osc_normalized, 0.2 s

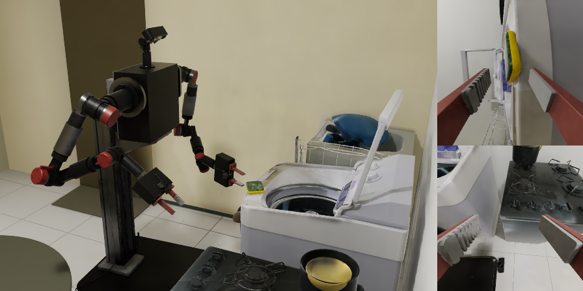R 318 -410 77, 80 -1 -60, 0 -100 2, 70. L 424 59 1, 89 -45 -9, -8 3 -100, 48. Camera 945 -1676 825, -32 88 -34, 94 34 0

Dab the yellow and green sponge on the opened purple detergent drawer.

[0.000, 0.000, 0.000, 0.000, 0.000, 0.000, -1.00, 0.044, -0.038, -0.040, -0.039, -0.110, -0.073, -0.38]
